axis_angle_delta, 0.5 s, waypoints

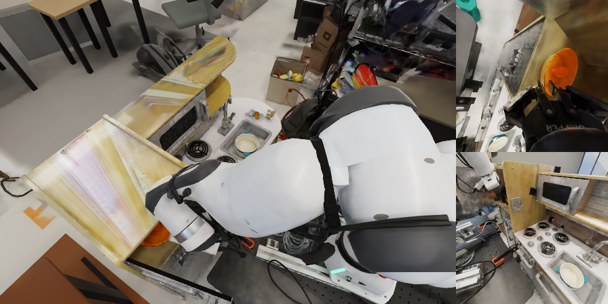R 486 243 234, 45 23 -86, 76 39 51, 27. Camera 197 365 1027, 34 -46 -82, -81 -59 0

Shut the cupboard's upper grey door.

position: -1.1 -0.2 0.3; rotation: 0.07 0.00 1.00 1.6; gripper: 2.6
